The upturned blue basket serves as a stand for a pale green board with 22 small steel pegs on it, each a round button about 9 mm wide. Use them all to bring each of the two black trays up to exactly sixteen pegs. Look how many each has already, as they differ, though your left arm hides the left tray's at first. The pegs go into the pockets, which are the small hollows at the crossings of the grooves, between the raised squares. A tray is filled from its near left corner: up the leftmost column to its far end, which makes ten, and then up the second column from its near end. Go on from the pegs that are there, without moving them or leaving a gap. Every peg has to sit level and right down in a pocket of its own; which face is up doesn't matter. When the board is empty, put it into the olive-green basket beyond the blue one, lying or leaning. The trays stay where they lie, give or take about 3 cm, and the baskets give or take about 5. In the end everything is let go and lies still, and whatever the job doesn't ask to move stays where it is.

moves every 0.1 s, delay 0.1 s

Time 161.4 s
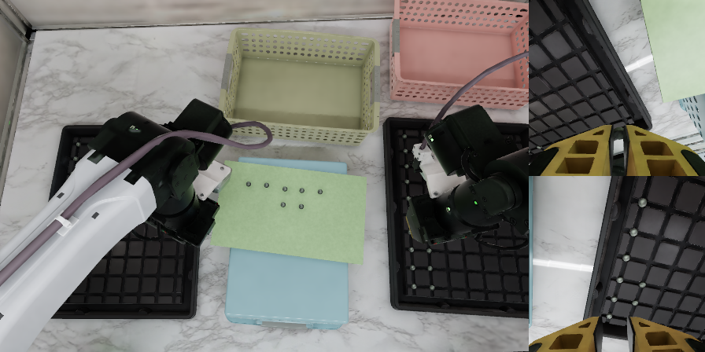C571 R560645279500600500597500522018 L466645275494599488590500456007

R482484506499493500500 L480484508513496493500
R482486505499494499500 L480486509514498493500
R481488505498493499500 L477490508514498494500
R475488509498491499500 L470492505514497495500
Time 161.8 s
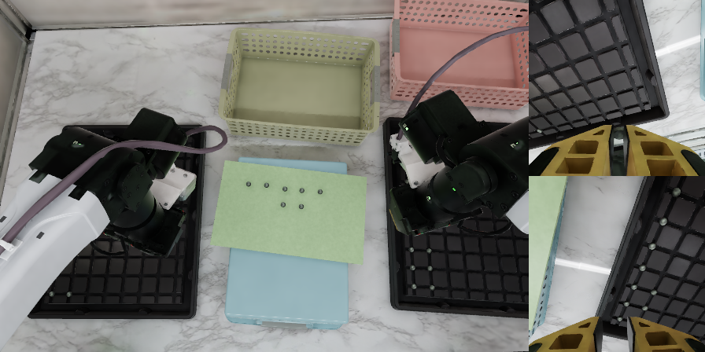C571 R554642282500600500596500529018 L455645271496599488594500465007

R480490506499493499500 L478490510514498495500
R481490506499493499500 L479491511515499495500
R480491506499493499500 L476495511515499496500
R475491510499492500500 L468498507514498497500
